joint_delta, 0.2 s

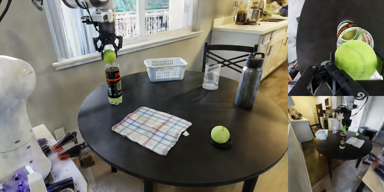R joints 34 -3 -11 -125 2 122 129, 479 206 265, -3 1 -100, 96 -28 -3, 65. Camera 13 -577 505, 59 67 -46, 74 -67 -3

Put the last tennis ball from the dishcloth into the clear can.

R502527504495489546527460
